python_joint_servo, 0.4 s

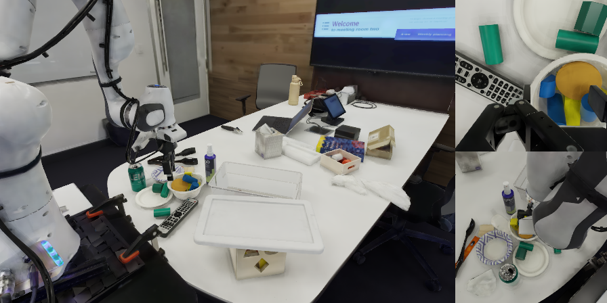R joints 28 31 -6 -139 11 171 54, 449 165 127, 3 1 -100, 68 74 2, 65. Camera 0 -570 635, 65 62 -44, 69 -73 -1
arm.servo_j([0.493, 0.542, -0.102, -2.427, 0.197, 2.980, 0.938])
arm.gripper.move(0.065)

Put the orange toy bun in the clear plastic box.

arm.servo_j([0.496, 0.639, -0.112, -2.277, 0.209, 2.902, 0.964])
arm.gripper.move(0.064)
